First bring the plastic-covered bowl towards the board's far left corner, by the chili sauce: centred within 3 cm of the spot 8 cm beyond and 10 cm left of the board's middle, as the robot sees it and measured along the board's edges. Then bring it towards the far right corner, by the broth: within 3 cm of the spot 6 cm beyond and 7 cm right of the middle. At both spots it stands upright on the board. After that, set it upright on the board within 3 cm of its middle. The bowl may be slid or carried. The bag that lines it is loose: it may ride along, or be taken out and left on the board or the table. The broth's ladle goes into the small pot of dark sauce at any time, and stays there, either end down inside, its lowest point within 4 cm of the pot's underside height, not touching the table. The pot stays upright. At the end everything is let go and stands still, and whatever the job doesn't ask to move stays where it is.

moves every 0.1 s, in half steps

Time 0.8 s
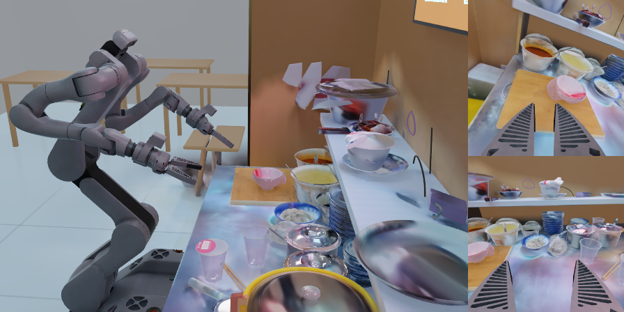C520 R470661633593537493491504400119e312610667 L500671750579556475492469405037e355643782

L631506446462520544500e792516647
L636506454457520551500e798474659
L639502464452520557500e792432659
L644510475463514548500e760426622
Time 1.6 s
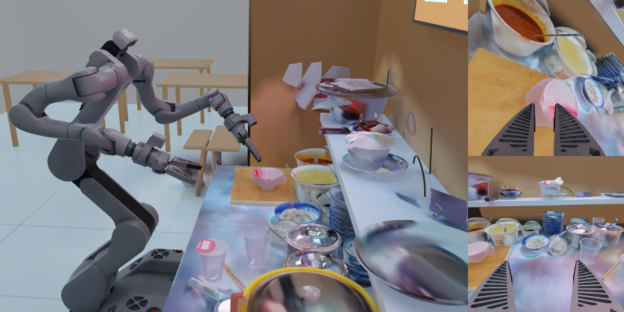C520 R470661633593537493491504400119e312610667 L533682733554567449496441419037e412638807

L512500497e509492505
L504496500e503492508
hold
hold
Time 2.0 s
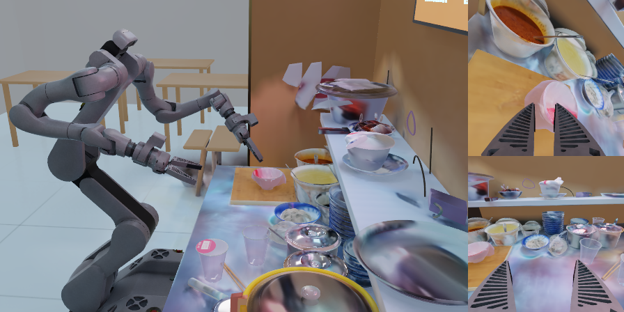C520 R470661633593537493491504400119e312610667 L534682733554567449496441419037e414637808

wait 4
L513516491
L524530479
L544546461e541498486
L557558450e554496478
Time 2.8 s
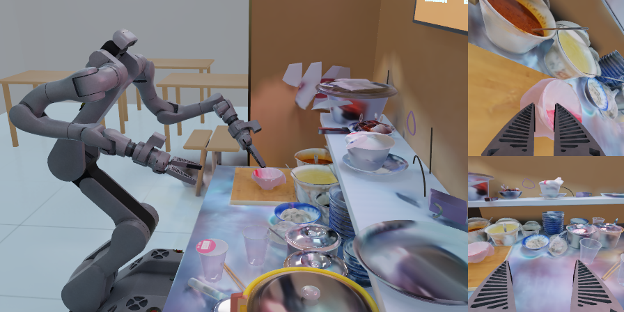C520 R470661633593537493491504400119e312610667 L538690727553567448496441419037e418637805

L557548464
L547532471498500498500
L534522478
L526518483
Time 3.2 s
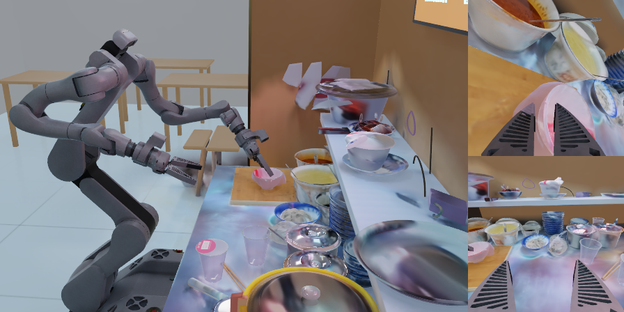C520 R470661633593537493491504400119e312610667 L546698722554567448495441420037e425637802

L519512488
L515508490
L510502495
L506498497
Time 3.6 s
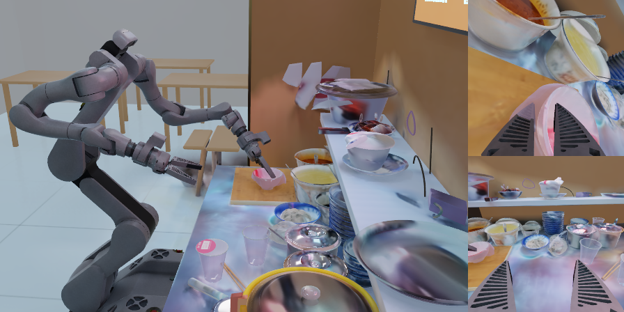C520 R470661633593537493491504400119e312610667 L547700720554566448495441420037e426637800

L504498500
L504498500
hold
hold
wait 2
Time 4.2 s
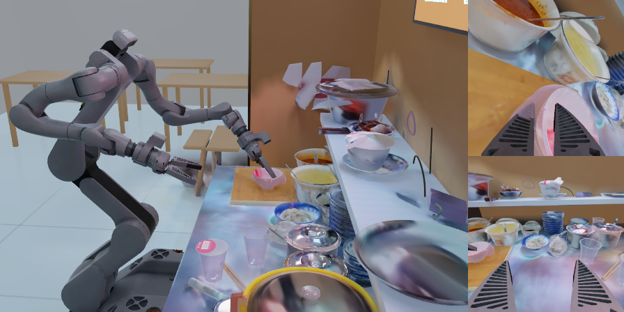C520 R470661633593537493491504400119e312610667 L548699720554566448495441420037e427637800

L500500500500500500462
L500500500500500500462
L500500498500500500481
L500500498500500500482
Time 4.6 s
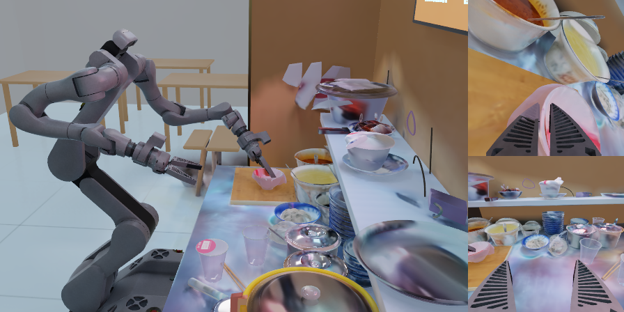C520 R470661633593537493491504400119e312610667 L548700720554566448495441420019e427637800

L500500500500500500482
L500482502
L500464502
L500468496
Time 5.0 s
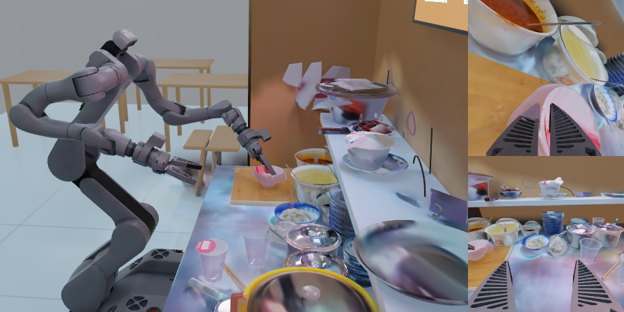C520 R470661633593537493491504400119e312610667 L548697721554566449496441419019e427637800

L497488494
L497498494
L498498496
L498498496
L496500496
L498500496
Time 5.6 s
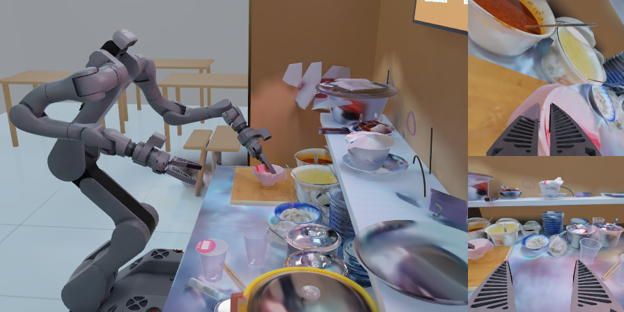C520 R470661633593537493491504400119e312610667 L548695720554566448495441419019e427637800

L498500498
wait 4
L510500523
L519500548502500498490
L539498588
L550500614504500496490
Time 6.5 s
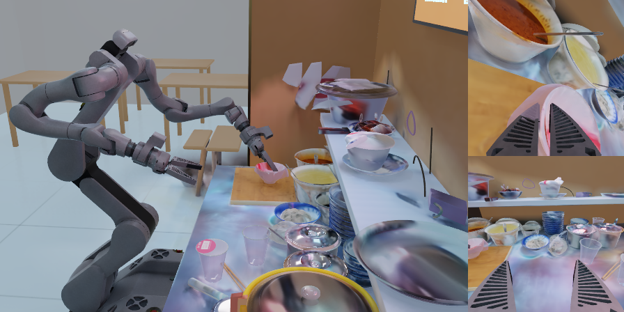C520 R470661633593537493491504400119e312610667 L552695730554566447494441420019e429633804

L555498627505498493490
L553498623505498493490
L542502598504500496490
L538498581504498496490
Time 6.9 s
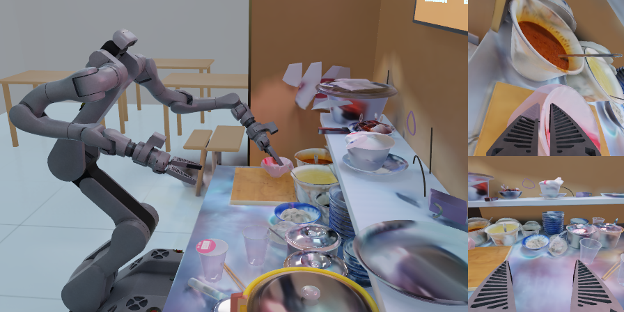C520 R470661633593537493491504400119e312610667 L560696750556565449492443419019e433623810

L527506551
L520514534
L512518519
L512514515502498498484
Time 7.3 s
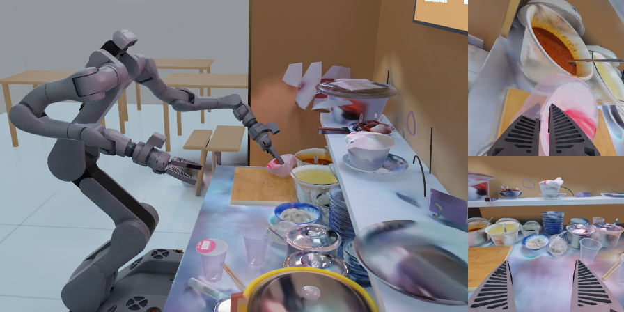C520 R470661633593537493491504400119e312610667 L563699755557565449492443418016e435621811

L507510511502498500485
L505504508500500500485
L503502506
L503502506
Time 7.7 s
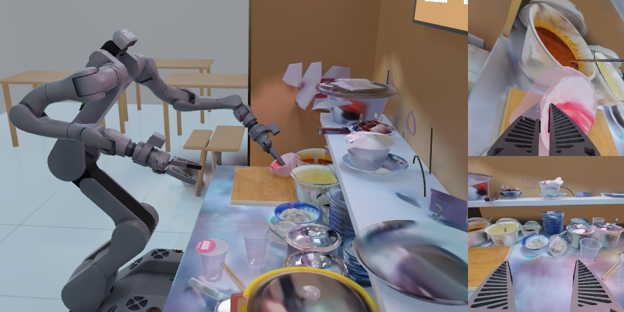C520 R470661633593537493491504400119e312610667 L563700755557565449492442419016e436621810

L503502506
L503502506
L503502506
L503502506
L501502506
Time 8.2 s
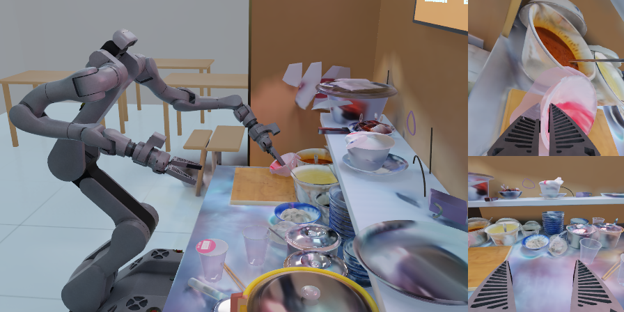C520 R470661633593537493491504400119e312610667 L563700756556565449492443419016e436621810

L501502506
L500502504
L500502504
hold
L500504502
L500506502
L500506502
L498506500
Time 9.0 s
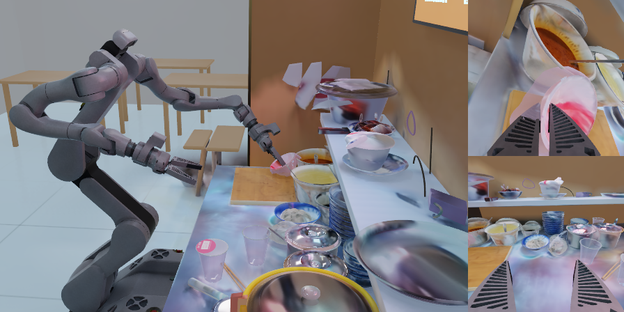C520 R470661633593537493491504400119e312610667 L564700756557564449492443418016e436620811

L498504500
L498504500
L498504500
L498504500
L498504500
L498504500
L498504500
L498504500
L498504500
L498504500
L498504500
L497490494
L497478488
L489474451
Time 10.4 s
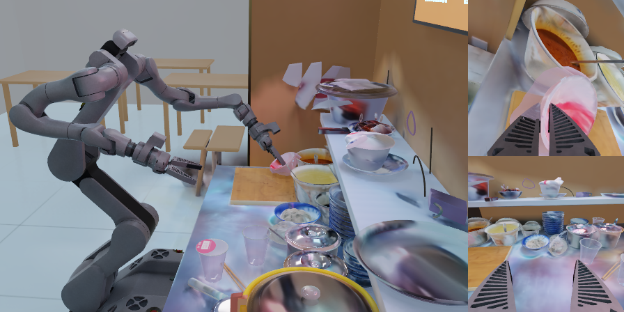C520 R470661633593537493491504400119e312610667 L564699757557566451493445417016e436621811

L483474411
L475482376
L470492362
L470492360
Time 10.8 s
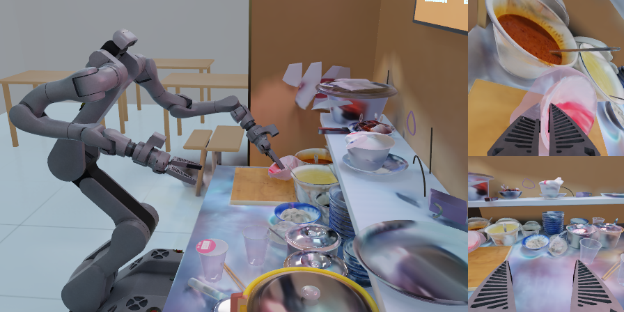C520 R470661633593537493491504400119e312610667 L560697736557566452493445417016e433629805

L476490368
L481494393
L485494415e496534460
L490502445e495524470
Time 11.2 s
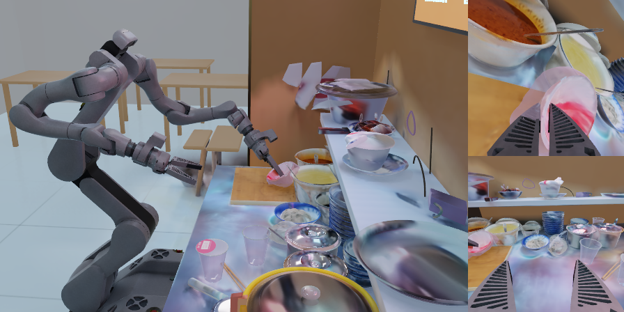C520 R470661633593537493491504400119e312610667 L557697721557566451493445417016e433636797

L490512457
L493512473
L496510484
L497506488
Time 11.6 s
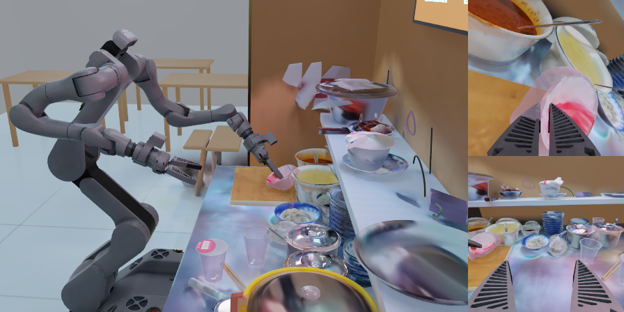C520 R470661633593537493491504400119e312610667 L557700716557565450492444418016e432638795

L495506490
L493504493
L493504493
L493504493
L493504493
L493504493
L493504493
L493504493
L493504493
L493504493
L493504493
L493504493
L492492497
L490482499
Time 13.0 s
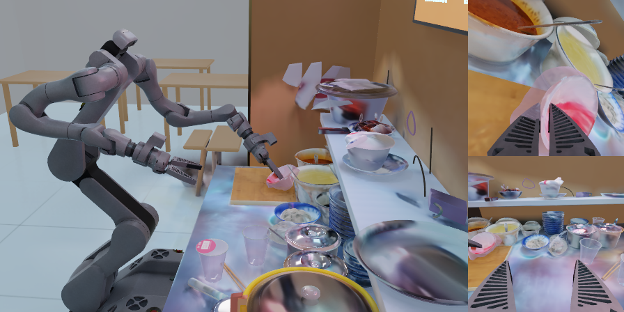C520 R470661633593537493491504400119e312610667 L557700716558565450492444418016e432638795

L474476519
L461474536
L451486553
L446498558
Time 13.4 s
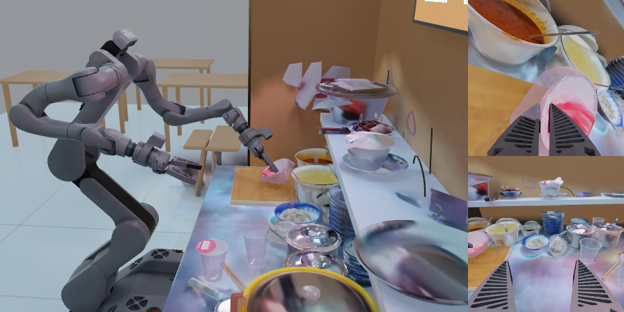C520 R470661633593537493491504400119e312610667 L551695726558565451493444418016e426637801

L452508545
L459512530
L473514513
L482516504
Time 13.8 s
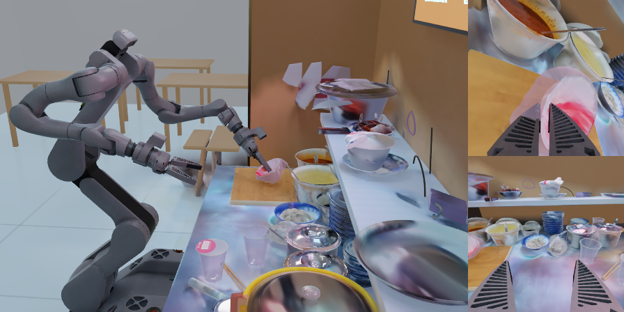C520 R470661633593537493491504400119e312610667 L545698733557565450493444418016e419636806

L492512499
L496508496
L495506494
L493506495
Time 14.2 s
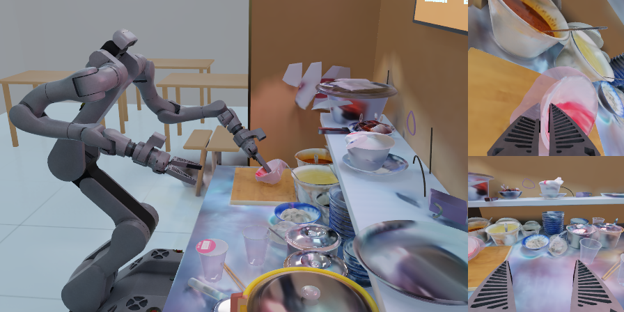C520 R470661633593537493491504400119e312610667 L545699733558565450492443418016e418636806

L494504497
L494504497
L494504497
L494504497
L494504497
L494504497
L494504497
L496502496
L496502496
L496502496
L496502496
L496502496
L496502496
L496502496
L496502496
L494502497500500500527
L494500499500500500527
L483484510500500500523
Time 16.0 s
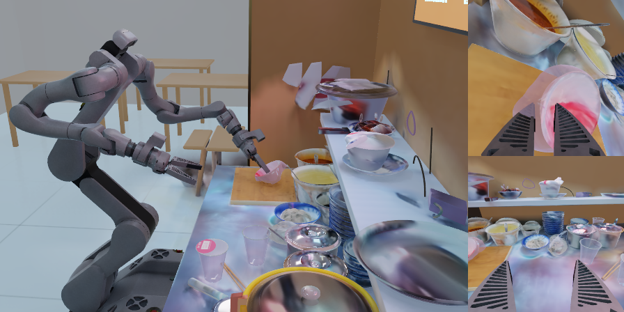C520 R470661633593537493491504400119e312610667 L544700734557565450493444418039e417636807

L474462521
L449446533
L432438545
L414448547509496491500
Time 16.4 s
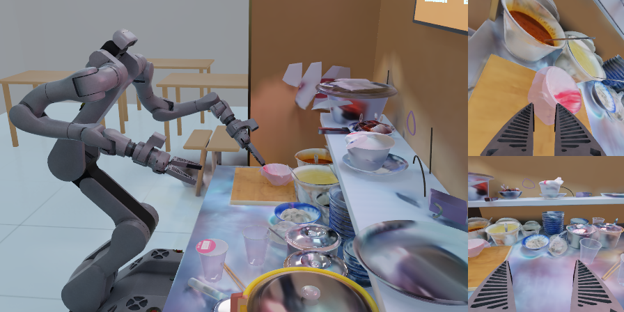C520 R470661633593537493491504400119e312610667 L537690741558564450493443418041e409635811

L406462544518488482500
L408480527518486480500
L421488518514486482500
L454494503505492491500
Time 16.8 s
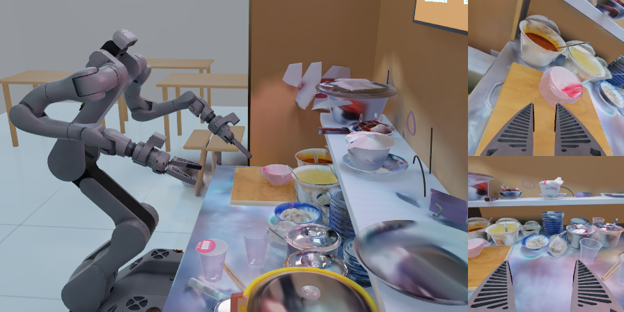C520 R470661633593537493491504400119e312610667 L521684750571561466494456410041e383635812

L479496494
L500494498
L502492498
L504492496
L504492496
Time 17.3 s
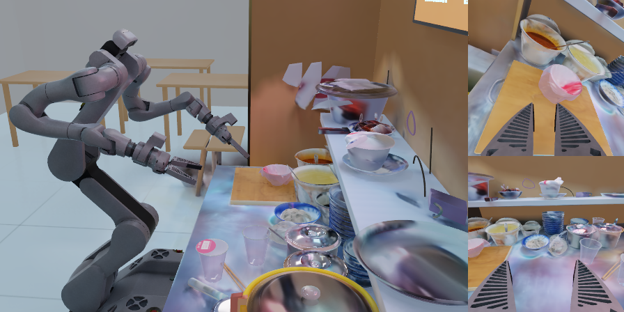C520 R470661633593537493491504400119e312610667 L519685750571561466495456410041e380635812

L502492498
L502494498
L502496498
hold
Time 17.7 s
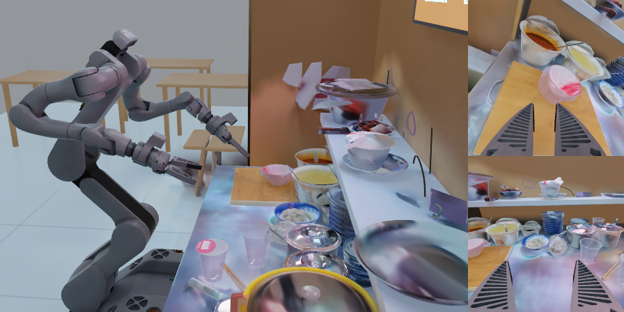C520 R470661633593537493491504400119e312610667 L519684750572561466495456410041e380635812

hold
R526502513500494500460
R549504525500490500460
R587500543498482498460
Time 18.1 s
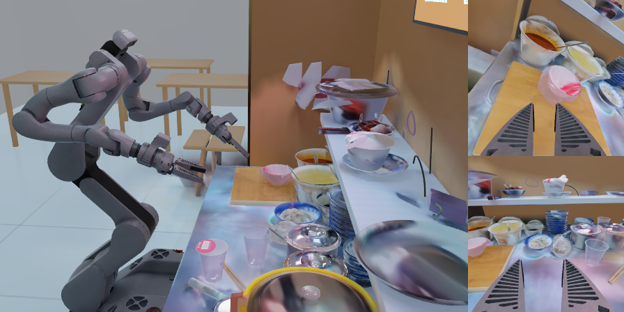C520 R476662636593538497495504400071e317619664 L519684749572561466495456411041e381635812

R610500557498478498479
R627498565498474496487
R631496565498474496500
R631494565498474496500
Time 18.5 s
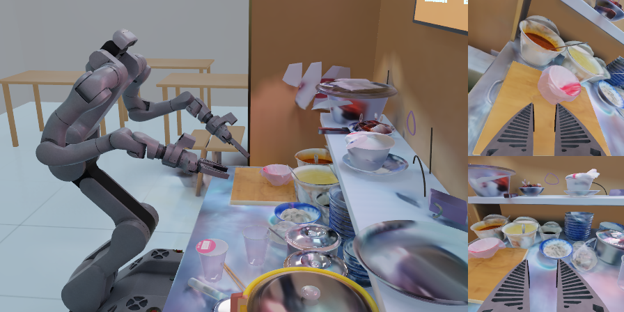C520 R498665648592538512512503401053e339643653 L519684749572561466495456411041e381635812

R631494565498474496500
R631494563498474496500
R631496563498474498500
R631498561498474498500
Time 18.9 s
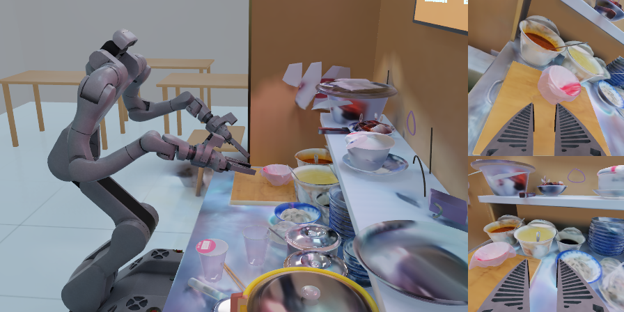C520 R523666662588538528530502405053e368655644 L519684749572561466495456411041e381635812

R628500557496472496500
R611502545498482496500
R596502534500494496500
R571504529
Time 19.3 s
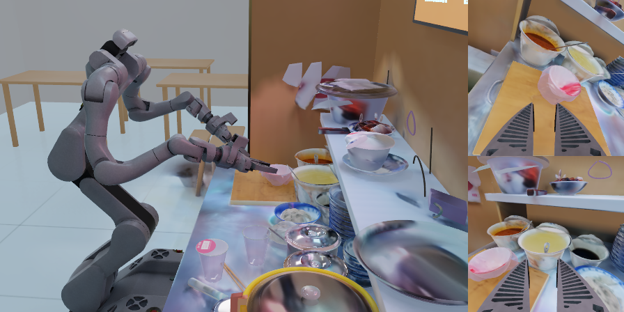C520 R542669671585538537540501408053e389657641 L519684749572561466495456411041e381635812

R556504518
R531500507
R514494501
R506494497
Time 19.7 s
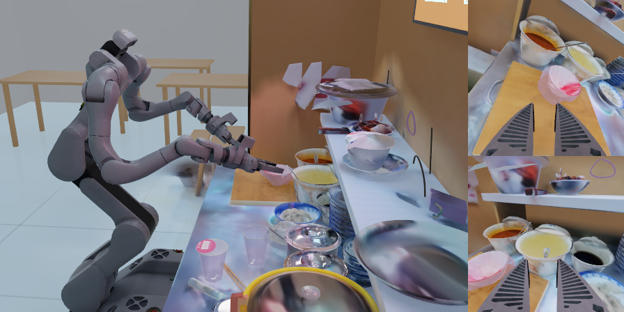C520 R547670673585537537540501408053e394657642 L519684749572561466495456411041e381635812

R504496498
R504498498
R504496498
R502496500
hold
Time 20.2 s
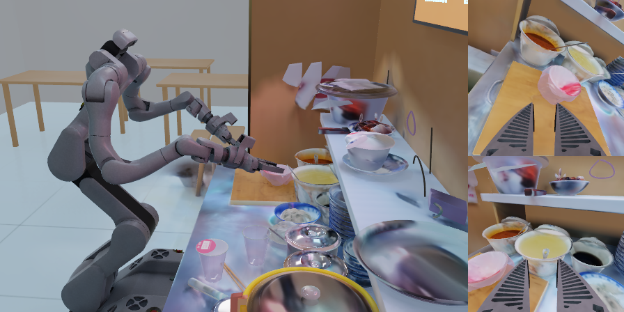C520 R548670672585537537539501408053e394656642 L519684749572561466495456411041e381635812

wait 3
R522506502500498500500
R543514504500496500500
R556518512
R561520522
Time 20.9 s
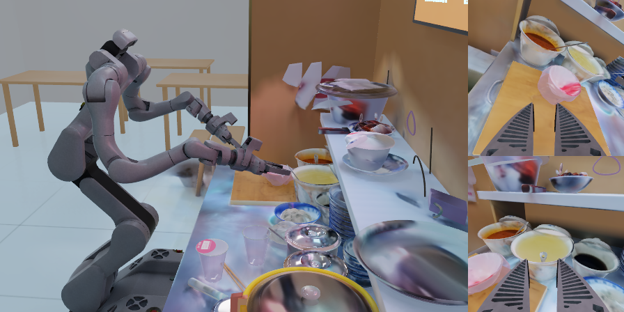C520 R555673674585537538541501409053e400655643 L519684749572561466495456411041e381635812

R551516523
R542510514
R529506509
R523506508
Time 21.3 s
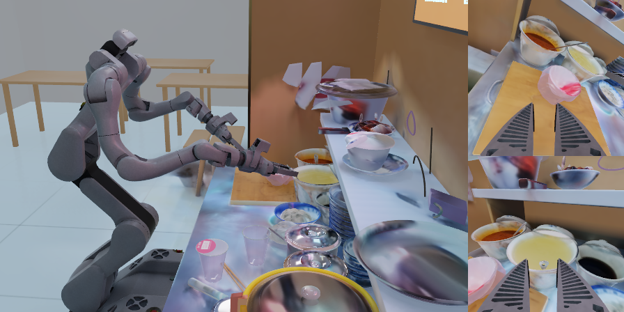C520 R563675677585537538541501409053e407654645 L519684749572561466495456411041e381635812

R513504505
R504502502
hold
hold
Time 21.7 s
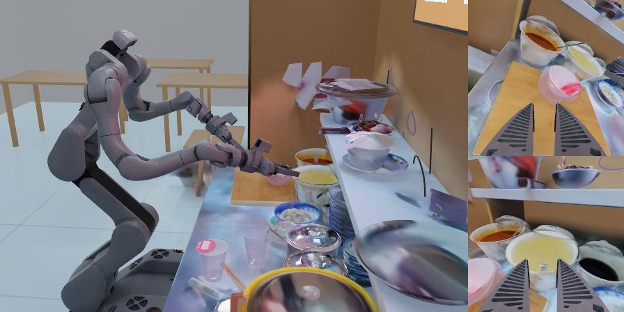C520 R564676678585537538541501409053e408654646 L519684749572561466495456411041e381635812

R500500500500500500460
R500500500500500500460
R500500500500500500465
R500500500500500500484
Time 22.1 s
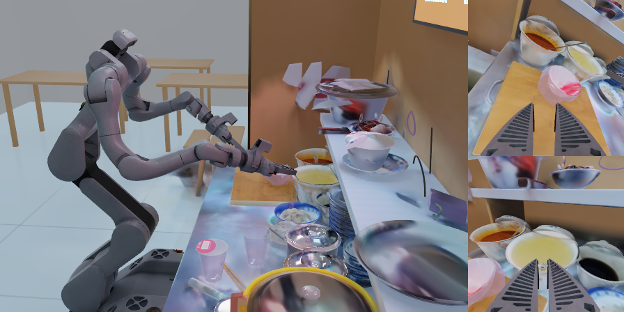C520 R564676678585537538541501409016e408654646 L519684749572561466495456411041e381635812

R500500500500500500485
R500500500500500500485
R500476498
R500452498
R503412490
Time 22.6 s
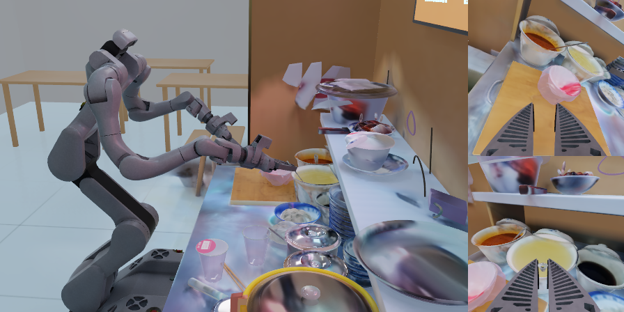C520 R564670677585537538541501409016e410653645 L519684749572561466495456411041e381635812

R505388485
R508374475
R509376467
R508400465
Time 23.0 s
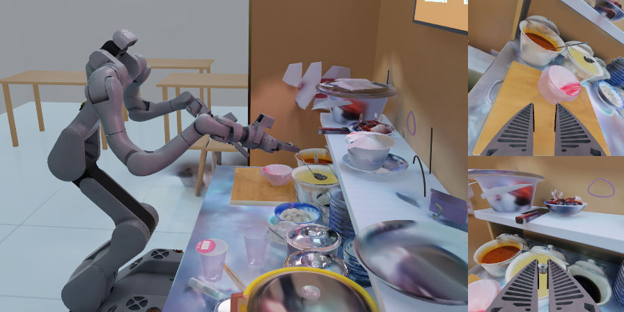C520 R565647672585537538540501409016e419649642 L519684749572561466495456411041e381635812

R507422473
R505460485
R502484496
hold
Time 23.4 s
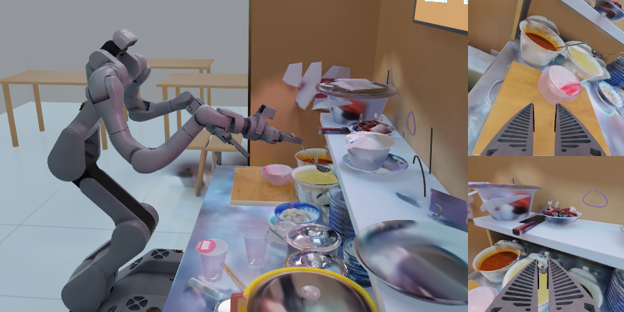C520 R566640669585536538540500409016e424646640 L519684749572561466495456411041e381635812

R496502500
R496502500
hold
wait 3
R508500475500506500490
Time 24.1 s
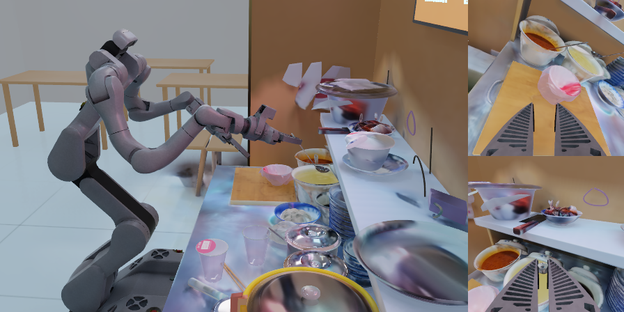C520 R566640668585537538541501409016e424646640 L519684749572561466495456411041e381635812

R517500448500512500490
R529506409498522500490
R538508383498530500490
R535542390500528500490
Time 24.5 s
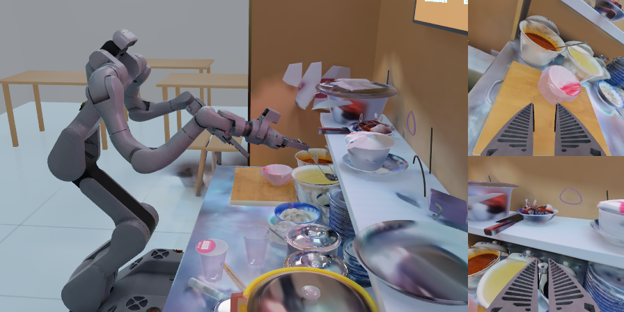C520 R571641653589537527528500404016e425646640 L519684749572561466495456411041e381635812

R529572411500524500490
R515616448500514500490
R504634479
R495626492
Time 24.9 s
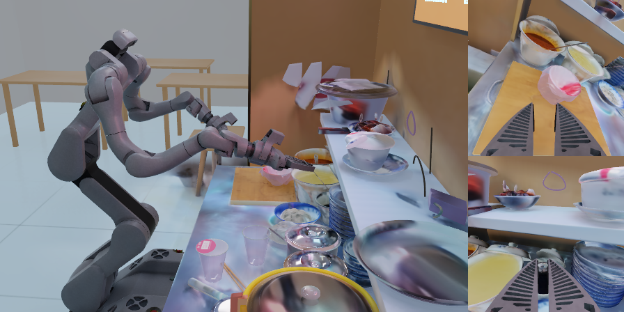C520 R575660641592536518518501402016e418649642 L519684749572561466495456411041e381635812

R496598498
R498566502
R496554500
R498538500
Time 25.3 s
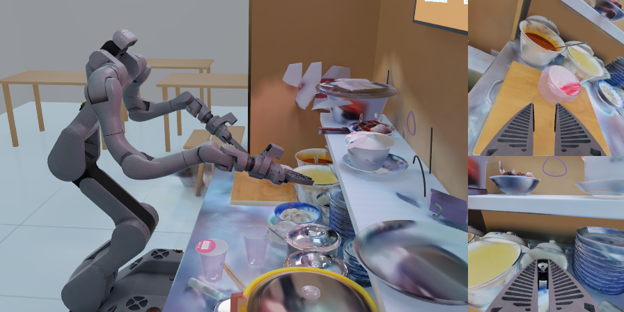C520 R575672641592536518518501402016e415651643 L519684749572561466495456411041e381635812

R498532500
R498520500
R496512500
R498508500
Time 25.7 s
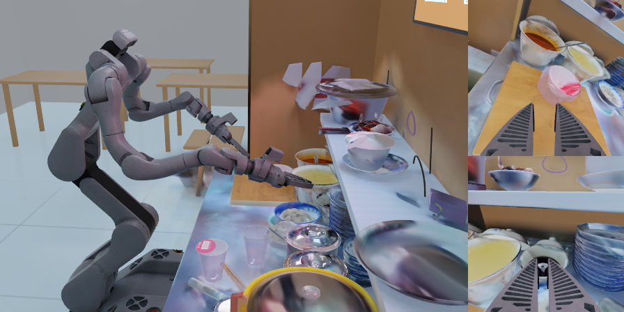C520 R575674641592536518518501402016e414651643 L519684749572561466495456411041e381635812

R498506500
R498506500
R498506500
R498504502
hold
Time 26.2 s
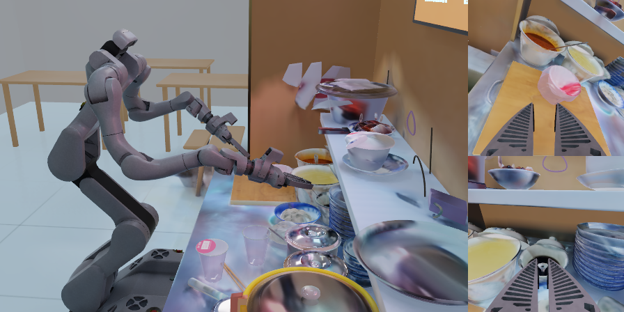C520 R575675641592536517518501402016e414651644 L519684749572561466495456411041e381635812

hold
hold
hold
R500498500500500500540
R498498500500500500540
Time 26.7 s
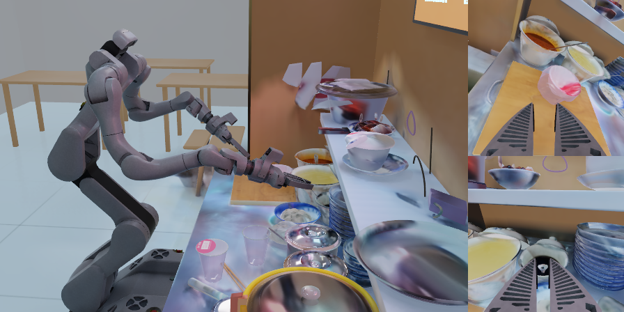C520 R575675641592536517518501402034e413651643 L519684749572561466495456411041e381635812

R479492496500500502540
R459488492500500502519
R426478483500500502510
R402472484
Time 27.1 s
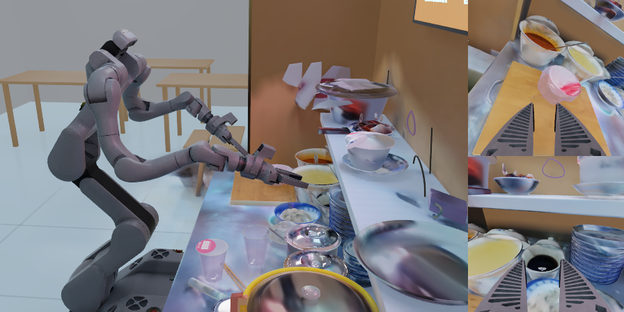C520 R568671639592536517518500402064e408653643 L519684749572561466495456411041e381635812

R380476482500494500500
R368482483502490500500
R360498484502484498500
R358506490502476496500
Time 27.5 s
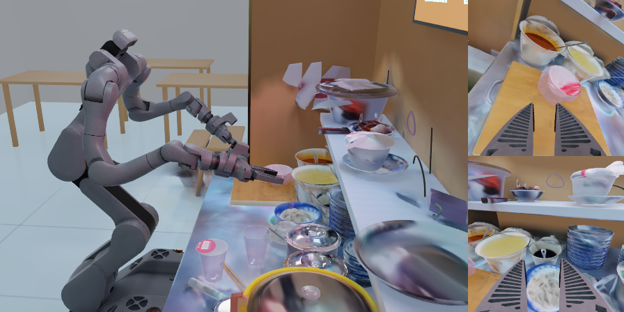C520 R541664635591533524525501403065e385656636 L519684749572561466495456411041e381635812

R358512490502474496500
R358510490502474496500
R383510496502478496500
R409510499502482498500
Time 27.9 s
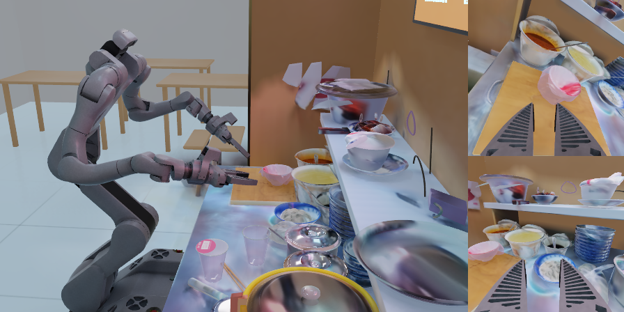C520 R517664632588529539540500408065e365653630 L519684749572561466495456411041e381635812

R452508501502490500500
R482506500
R496500502
hold
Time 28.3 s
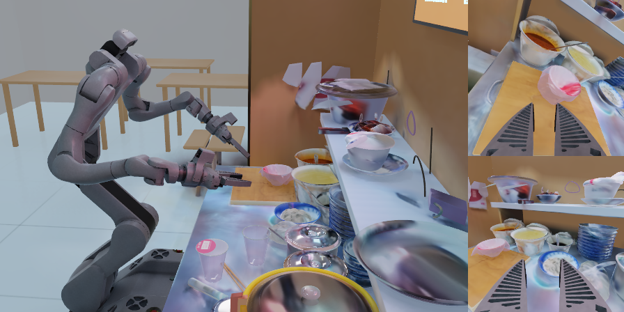C520 R513666632587529541543500410065e361652630 L519684749572561466495456411041e382635812

hold
L520496500496504504500
L542490500491506511500
L579482502488510517500
L605472501484514522500
